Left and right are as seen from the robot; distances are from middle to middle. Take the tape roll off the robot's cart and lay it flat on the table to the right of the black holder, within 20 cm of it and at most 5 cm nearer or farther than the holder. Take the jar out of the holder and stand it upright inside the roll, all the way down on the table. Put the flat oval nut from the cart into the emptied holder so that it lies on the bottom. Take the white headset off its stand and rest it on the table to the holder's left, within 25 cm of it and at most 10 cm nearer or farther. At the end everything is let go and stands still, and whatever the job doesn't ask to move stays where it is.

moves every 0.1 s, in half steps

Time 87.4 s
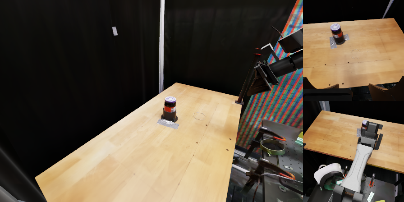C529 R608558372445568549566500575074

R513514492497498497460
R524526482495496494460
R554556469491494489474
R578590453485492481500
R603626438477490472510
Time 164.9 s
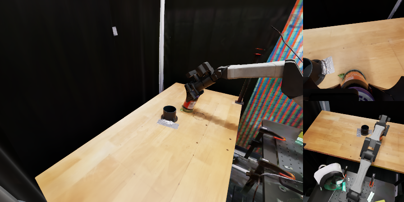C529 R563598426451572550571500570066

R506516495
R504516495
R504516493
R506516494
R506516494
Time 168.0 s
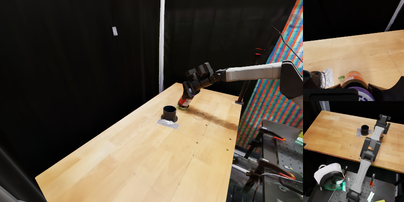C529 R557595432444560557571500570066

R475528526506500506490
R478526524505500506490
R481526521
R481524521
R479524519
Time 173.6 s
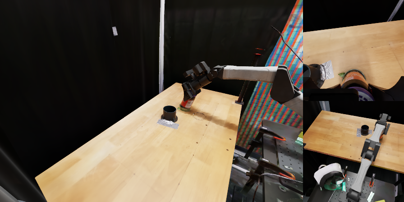C529 R560598429451572549571500570066

R507508492
R503508497
R502506501
R502506501
R502506501
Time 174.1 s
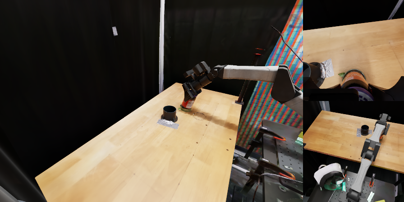C529 R561598428452573549571500570066

R500506500
R499506504
R499506504
R499506504
R497504503
R497504503
R499504504
R499504504500500500514
R497504503500500500509
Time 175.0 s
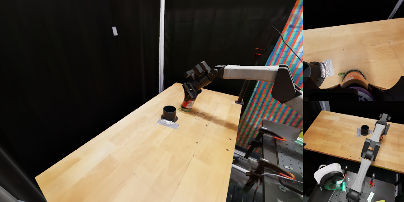C529 R561598428453574548571500570069

R497504501500500500508
R492502504
R486488512506500508500
R483476516509500511500
R482470517509500511500
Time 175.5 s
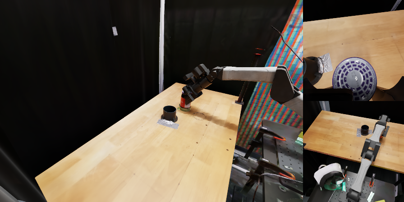C529 R563602426456578545571500570074

R483470516509500511500
R489458507509500511500
R498446499509500511500
R521428479506500508500
R539402462506500508500
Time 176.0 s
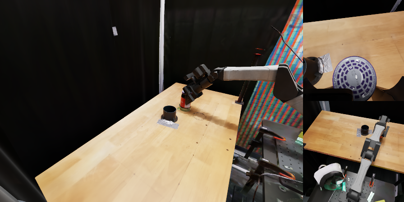C529 R564601425455577546571500570074

R558372434503502511500
R570358415502506515500
R576368383485518521500
R573386359469528524500
R567410341454538526500
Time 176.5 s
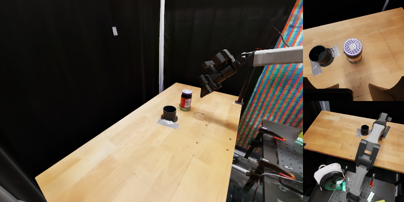C529 R579579407454575547577509563074

R565430317442540526500
R566440303434540523500
R570442298432538523500
R572440303432540523500
R574440303432542523500
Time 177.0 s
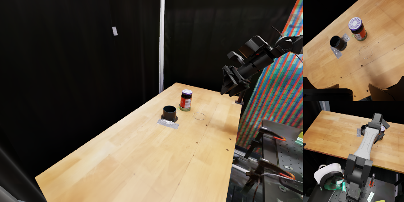C529 R590564376450579535585538536074

R580446305432540516500
R584452306433536513500
R594466305436528503500
R603478306437522495500
R610492308442512484500
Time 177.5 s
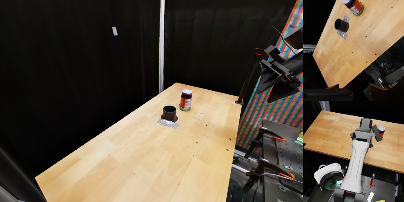C529 R603551343445581520583554509074

R615500312445506476500
R619510321450496472500
R620516332454492467500
R609520352460488469500
R598520367463488470500
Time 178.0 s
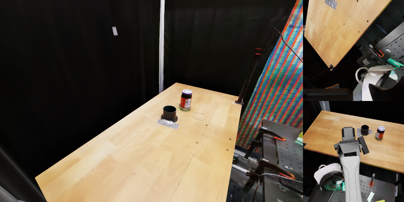C529 R618548312452588498587548507074

R584518392471490472500
R573516408476490476500
R559514432483492482500
R551514451488492486500
R539514475492496487500
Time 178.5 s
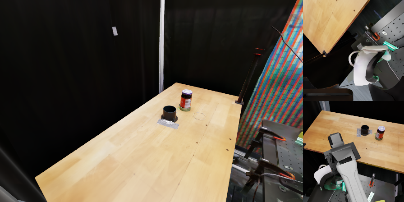C529 R626548296458589485589544513074

R534516485493500487500
R530516492495502488500
R530516492495502488500
R529516494495500488500
R529516494495500490500
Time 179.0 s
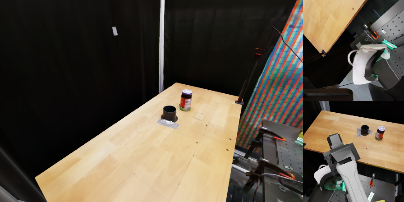C529 R627548296460590484590542513074

R526512496497500491500
R518506495495500494500
R508500496
hold
hold
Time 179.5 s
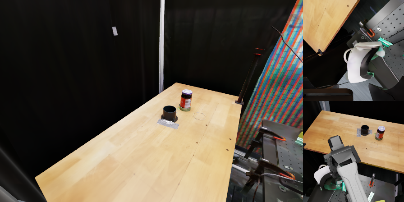C529 R630549295463591482591540512074

hold
hold
R489512496504506493500
R479524493506512487500
R473546485512510476500
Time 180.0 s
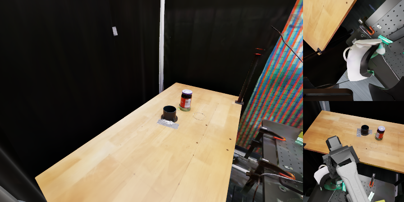C529 R630550293466592481592537511074

R467566484518508468500
R473576492523504465500
R484578503527502468500
R492568512524504476500
R494560513523502480500
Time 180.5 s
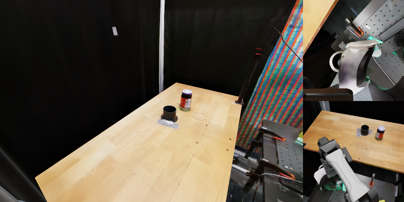C529 R628564289490599490598511514074

R492556512520502483500
R489556509519500485500
R491548510516498488500
R489540507513498492500
R487526508511498497500
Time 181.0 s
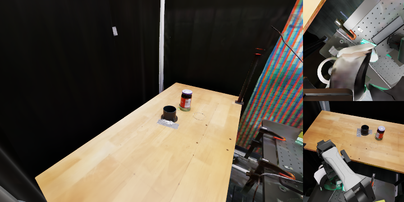C529 R630573290504600497599496514074

R484516505510498503500
R482510505509498505500
R482508505506498506500
R481508507506498506500
R481508507506498506500
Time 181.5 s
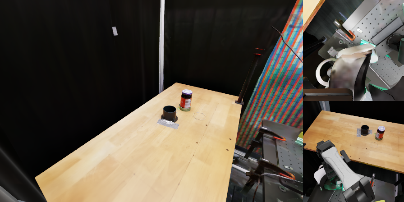C529 R630574290505600498599495515074

R484508505506498506500
R486506504505498506500
R491502501
R496500501
hold
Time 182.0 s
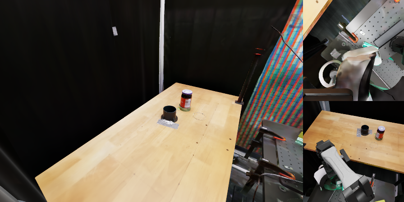C529 R628575291502600501599498515074

hold
hold
R503500499498500499460
R503500499498500499460
R501500498498500499460
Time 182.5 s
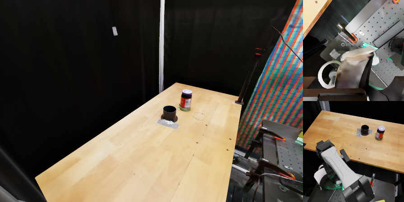C529 R629575291504600502599496515054

R499498497497500501460
R487496494496500505460
R487496494496500505460
R487496494496500505460
R492484493493500508490
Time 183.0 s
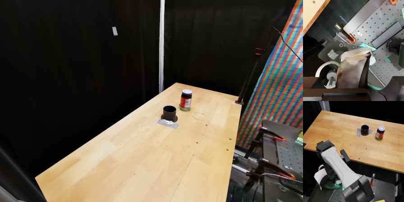C529 R630575292505600503599495516052

R498472493490500513490
R500454492485500521490
R505436491483500528490
R504434493483500528490
R512438495485500522490
R512452495488500513490
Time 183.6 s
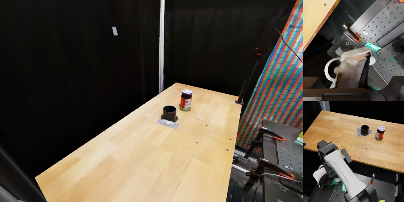C529 R629570291492600499598508515052

R512462495489500507490
R511466493490498505490
R513466493491498503490
R513466493491498503490
R513468493491498503490
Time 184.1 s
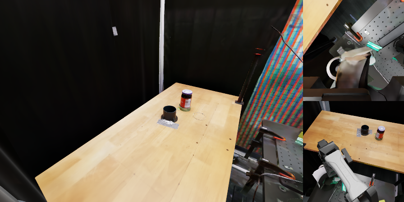C529 R628568291489599497598511515052

R514474494493500502490
R520486498
R517496499
R511500499
hold
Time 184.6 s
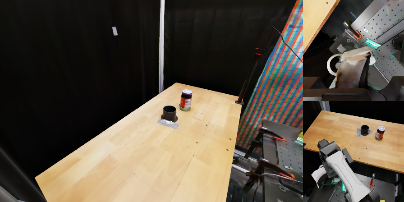C529 R630565291489599494598512515052

hold
hold
R496500501
R496500501
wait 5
R504502499497484501490
R513502500495468503490
R518502502493456502490
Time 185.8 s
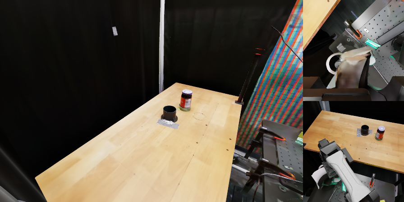C529 R631565291489599492597512521052

R522504505493452502490
R525504508493450502490
R527506506493450502490
R529508507493452502490
R531508508493452502490
